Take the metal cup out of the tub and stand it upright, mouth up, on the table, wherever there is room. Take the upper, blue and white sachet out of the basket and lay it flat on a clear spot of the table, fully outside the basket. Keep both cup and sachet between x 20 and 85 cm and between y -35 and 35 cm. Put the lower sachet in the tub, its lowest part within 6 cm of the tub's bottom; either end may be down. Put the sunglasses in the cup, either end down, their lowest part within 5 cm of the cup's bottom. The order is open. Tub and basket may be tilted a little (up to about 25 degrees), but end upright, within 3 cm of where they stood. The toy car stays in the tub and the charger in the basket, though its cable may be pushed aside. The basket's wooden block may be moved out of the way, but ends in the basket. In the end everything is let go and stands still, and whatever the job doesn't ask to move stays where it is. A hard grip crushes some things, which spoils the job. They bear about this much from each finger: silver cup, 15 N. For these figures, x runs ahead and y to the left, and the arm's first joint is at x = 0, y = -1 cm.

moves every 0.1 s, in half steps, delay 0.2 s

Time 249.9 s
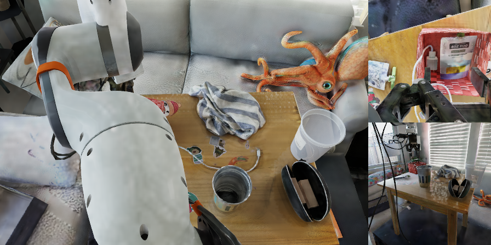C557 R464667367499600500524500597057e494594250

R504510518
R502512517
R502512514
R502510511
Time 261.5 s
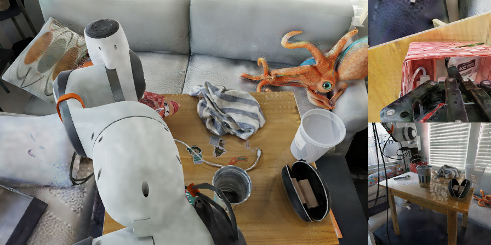C557 R462691375500600510524491597002e494598257

R510490500
R508490499
R506492499
R503494500
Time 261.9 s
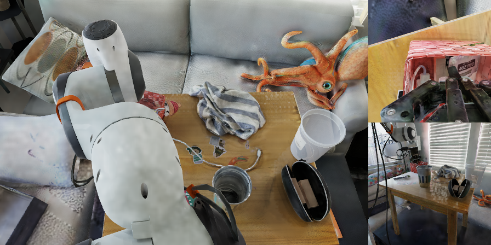C557 R462691376502599511523489597001e494597256

hold
hold
hold
hold
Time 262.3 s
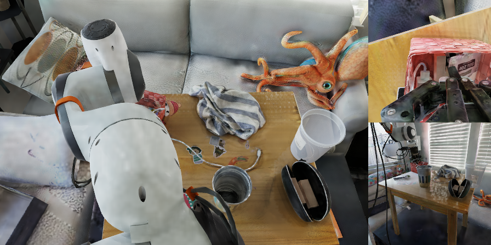C557 R463689375503599512524488596001e494597255

R501504506499508502540
R503504510499516502540
R502516511499514502540
R500526513500508500533
